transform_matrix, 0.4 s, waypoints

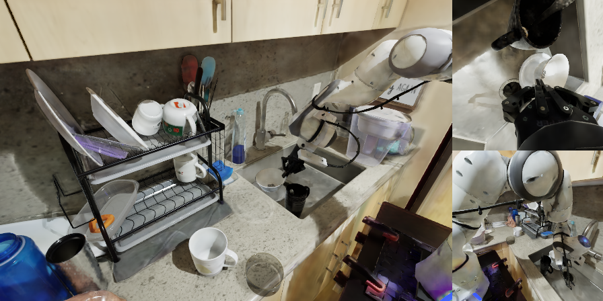R 573 -213 139, 29 31 -91, 65 63 42, 5. Camera 223 600 790, 57 -64 -52, -75 -66 -2
matrix: -0.703 0.650 0.290 0.573 0.711 0.633 0.305 -0.213 0.015 0.421 -0.907 0.139; gripper: 0.005

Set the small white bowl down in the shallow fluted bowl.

matrix: -0.704 0.633 0.322 0.583 0.710 0.628 0.318 -0.218 -0.001 0.453 -0.892 0.125; gripper: 0.000
